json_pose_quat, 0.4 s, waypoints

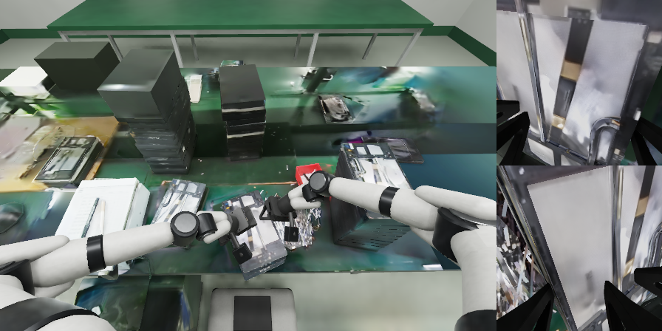R 362 -46 89, -9 56 -82, -12 81 57, 43. L 327 40 96, 20 -36 -91, -37 83 -41, 87. Camera 115 15 751, 58 0 -81, 0 -100 -1
{"right": {"position": [0.362, -0.046, 0.089], "rotation": [0.023, 0.073, -0.952, -0.296], "gripper": 0.043}, "left": {"position": [0.327, 0.040, 0.096], "rotation": [0.064, -0.207, 0.956, -0.200], "gripper": 0.087}}

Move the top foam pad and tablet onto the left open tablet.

{"right": {"position": [0.353, -0.025, 0.104], "rotation": [0.031, 0.083, -0.941, -0.325], "gripper": 0.042}, "left": {"position": [0.331, 0.027, 0.112], "rotation": [0.069, -0.200, 0.953, -0.216]}}
